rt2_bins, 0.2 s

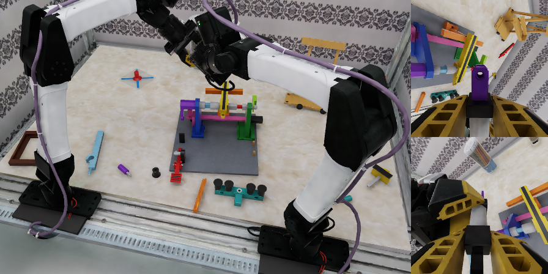R 304 -4 271, 73 42 -54, -5 -75 -66, 26. L 352 13 253, 16 -66 -74, 47 -61 64, 26. Camera -433 -181 755, 69 17 -70, 23 -97 -1

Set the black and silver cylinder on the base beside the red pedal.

0 128 128 128 128 128 128 255 128 128 128 128 128 128 149
